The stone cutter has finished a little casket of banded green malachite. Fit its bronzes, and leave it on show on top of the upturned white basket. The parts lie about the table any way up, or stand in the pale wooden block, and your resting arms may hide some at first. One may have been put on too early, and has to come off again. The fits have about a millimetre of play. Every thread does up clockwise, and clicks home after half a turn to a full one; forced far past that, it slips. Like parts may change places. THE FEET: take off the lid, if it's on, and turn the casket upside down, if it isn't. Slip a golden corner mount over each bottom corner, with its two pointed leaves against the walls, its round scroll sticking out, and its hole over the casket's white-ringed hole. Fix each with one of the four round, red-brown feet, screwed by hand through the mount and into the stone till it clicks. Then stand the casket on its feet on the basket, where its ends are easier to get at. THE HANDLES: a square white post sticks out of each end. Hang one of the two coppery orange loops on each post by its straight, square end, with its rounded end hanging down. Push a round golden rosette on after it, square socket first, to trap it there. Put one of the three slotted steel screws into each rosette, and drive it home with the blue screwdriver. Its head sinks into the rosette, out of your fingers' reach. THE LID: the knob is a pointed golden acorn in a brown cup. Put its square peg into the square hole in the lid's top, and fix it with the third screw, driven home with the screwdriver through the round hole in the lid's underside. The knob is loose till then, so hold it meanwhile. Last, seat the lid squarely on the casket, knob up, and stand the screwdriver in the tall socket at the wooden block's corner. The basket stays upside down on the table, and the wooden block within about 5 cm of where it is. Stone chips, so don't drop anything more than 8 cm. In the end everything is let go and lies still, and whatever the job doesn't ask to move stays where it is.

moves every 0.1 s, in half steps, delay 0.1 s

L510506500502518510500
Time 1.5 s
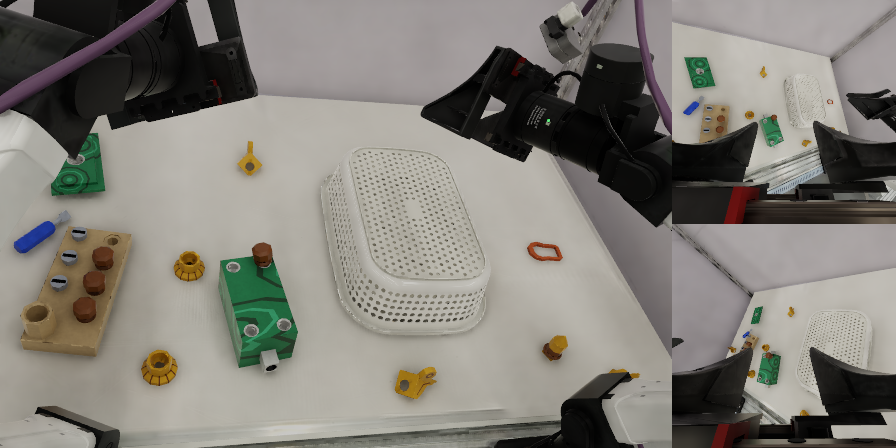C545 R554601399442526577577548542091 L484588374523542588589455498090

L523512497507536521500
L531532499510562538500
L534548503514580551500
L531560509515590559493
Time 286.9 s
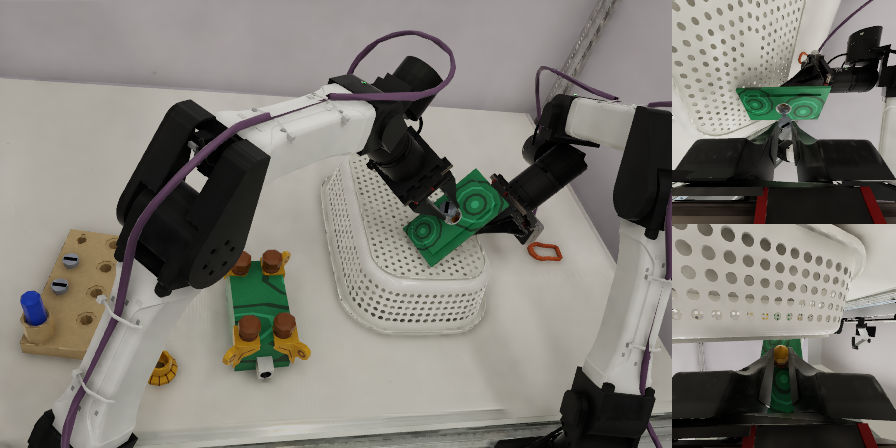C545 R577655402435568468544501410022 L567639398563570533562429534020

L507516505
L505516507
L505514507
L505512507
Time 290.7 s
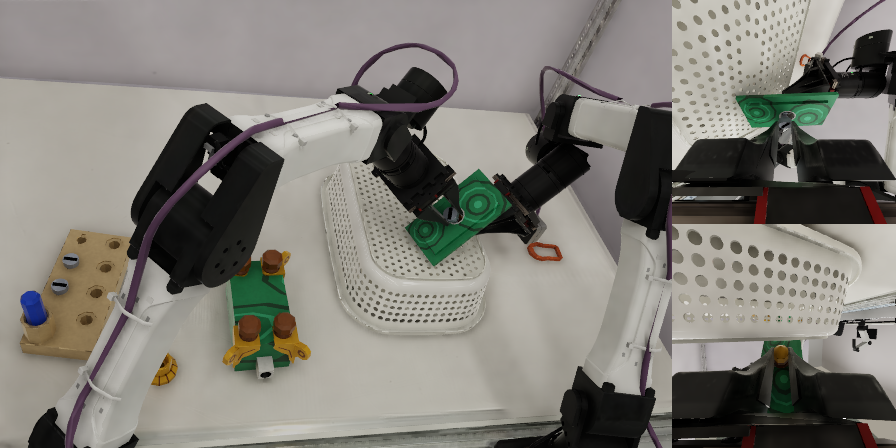C545 R578655403435569469544501410022 L569643400563570533562429534020

R495496495 L504504503
R495496495 L505502505500500502490
R496496497 L509500505
R496496497 L511498508
R496498497 L513498510502500498490
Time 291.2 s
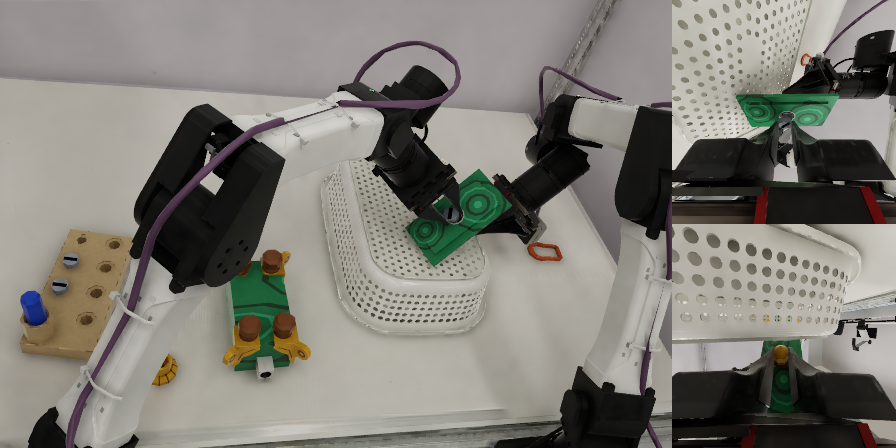C545 R578655403435569469544501410022 L569643400562572531563431536020

R496498497 L513498510505500497490
R496498497 L513500510507500495490
R496498497 L513502510507500495490
R496498497 L513506510505500495490
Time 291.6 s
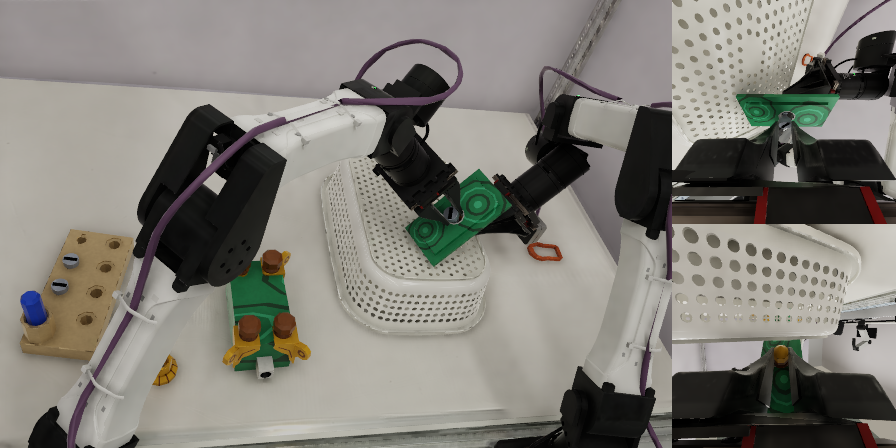C545 R578655403435569469544501410022 L569643400562572531563431536020

R496498497 L513506510505500495490
R496498497 L513506510507500495490
R496498497 L513506510507500495490
R496496497 L513506510505500495490
R496498497 L513506510505500495490
R496498497 L513506510505500495490
R496498497 L513506510507500495490
R496498497 L513506510507500495490
R496498497 L513506510505500495490
R496498497 L513506510505500495490
R496496497 L513506510505500495490
R496498497 L513506508505500495490
R496498497 L513506510507500495490
R496498497 L509506505505500497490
R496498497 L504506501502500498490
R496498497 L498502498500500500490
R496498497 L493498495
R496496497 L491494495
R496498497 L491492493
R496496497 L494492497
R496498497 L497490504
R496498497 L497490504
R496498499 L497492504
L497494504
R509504509 L495490503
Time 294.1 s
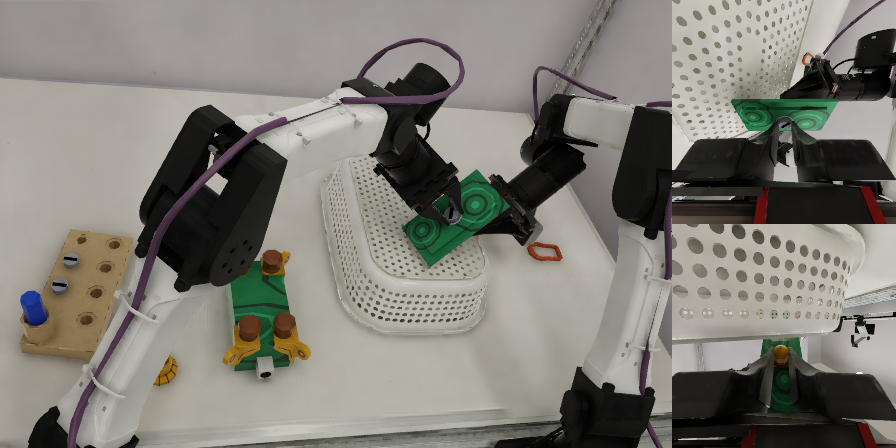C545 R576654401435568466545499411022 L569643399561573530563432536020

R509504509 L497490504
R509504509 L497490504
R507504509 L497492504
R507504509 L497492504
R507504509 L497490504
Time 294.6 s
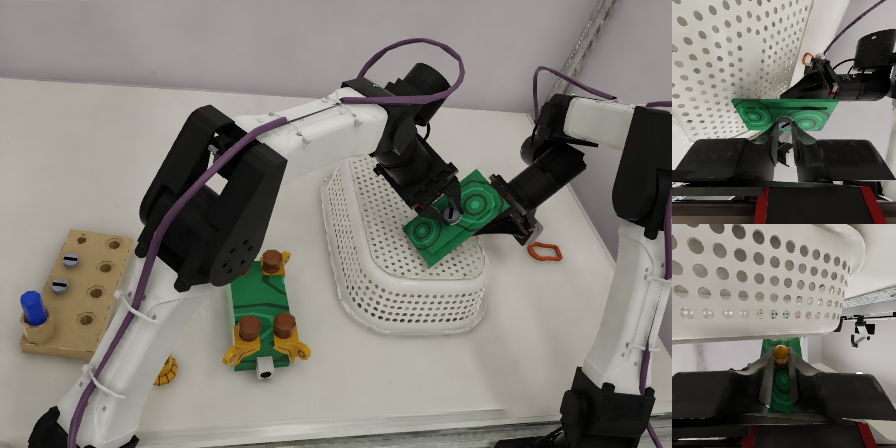C545 R576654401435568466545499411022 L569643399561573530563432536020

R507504509 L497492504
R505506507 L497492504
R505506507 L498492502
R503506505 L498492502
